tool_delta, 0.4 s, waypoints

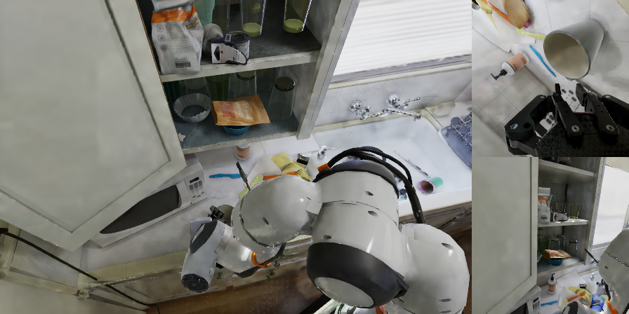R -87 908 372, 5 62 78, -61 64 -47, 33. Camera 1046, 0 82 57, 100 0 0

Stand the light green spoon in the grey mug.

R495468503496505400499
